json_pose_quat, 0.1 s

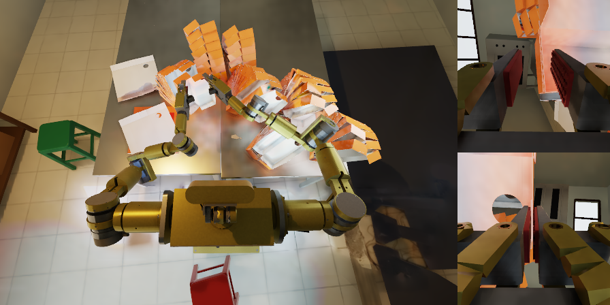R 701 96 360, 78 61 -17, 12 12 99, 2. L 633 199 373, 96 5 -26, -25 -10 -96, 28. Camera -14 -15 1218, 32 -1 -95, -1 -100 0
{"right": {"position": [0.701, 0.096, 0.360], "rotation": [0.291, 0.326, 0.691, 0.575], "gripper": 0.002}, "left": {"position": [0.633, 0.199, 0.373], "rotation": [0.424, -0.598, 0.521, -0.437], "gripper": 0.028}}

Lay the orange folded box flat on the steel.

{"right": {"gripper": 0.000}, "left": {"position": [0.670, 0.227, 0.356], "rotation": [0.469, -0.594, 0.483, -0.440]}}
